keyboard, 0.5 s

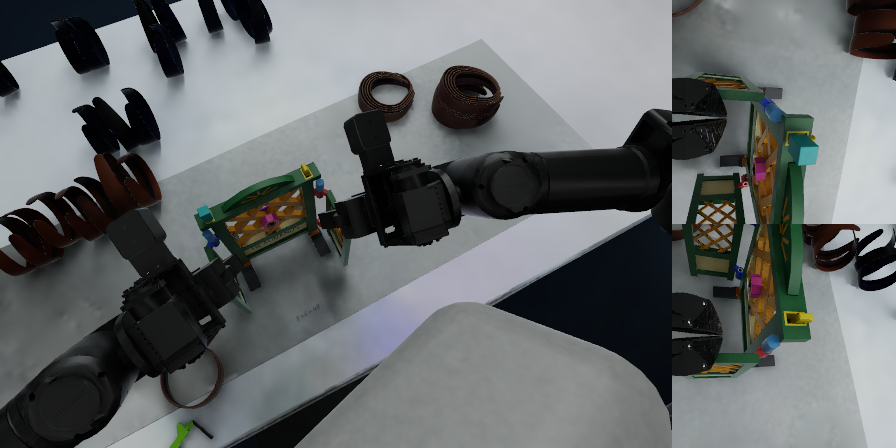R -15 645 276, -44 85 30, 85 28 44, 0. L -177 647 193, 0 85 53, 85 -29 45, 0. Camera 872, 0 93 38, 100 0 0

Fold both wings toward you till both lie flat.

R> d20 w8 L> a18 s12
